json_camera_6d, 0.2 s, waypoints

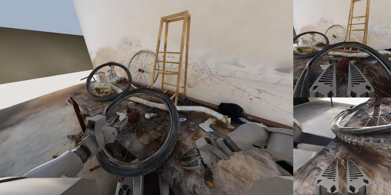R 210 366 463, -61 66 45, 11 -49 87, 31. L -149 124 497, 26 -24 93, 96 13 -24, 50. Base. Camera 578, 0 -87 -50
{"right": {"position": [0.210, 0.366, 0.463], "rotation": [-0.788, -0.575, -0.221, 0.111, -0.486, 0.867], "gripper": 0.031}, "left": {"position": [-0.149, 0.124, 0.497], "rotation": [0.063, -0.962, -0.267, 0.963, 0.128, -0.236], "gripper": 0.050}, "base": [0.000, 0.000, 0.000]}

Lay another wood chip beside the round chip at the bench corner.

{"right": {"position": [0.210, 0.366, 0.466], "rotation": [-0.788, -0.576, -0.219, 0.110, -0.482, 0.869], "gripper": 0.032}, "left": {"position": [-0.149, 0.125, 0.497], "rotation": [0.061, -0.962, -0.266, 0.964, 0.126, -0.234], "gripper": 0.050}, "base": [0.000, 0.000, 0.000]}
